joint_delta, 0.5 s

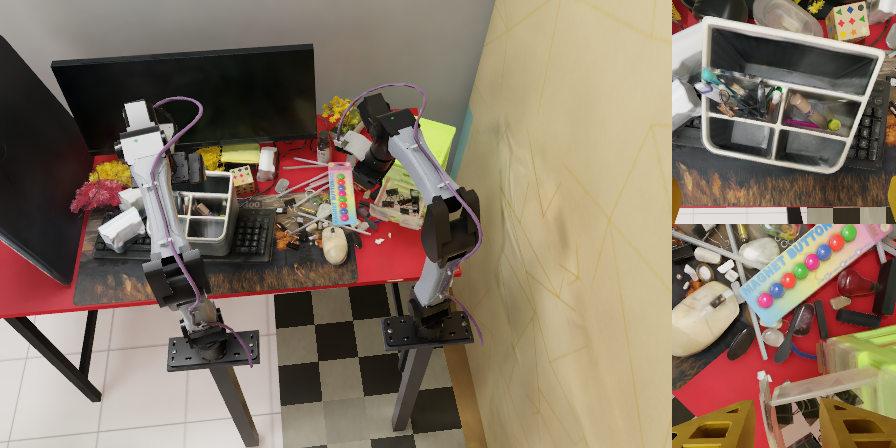R joints 17 87 88 -73 -5 -34, 306 -139 216, 27 18 -95, 78 -62 10, 26. L joints 13 78 98 -84 7 10, 276 293 304, 46 -1 -89, 1 -100 2, 93. Camera -558 24 1265, 57 -6 -82, -10 -99 0

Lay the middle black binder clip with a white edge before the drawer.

R597632560511501342499
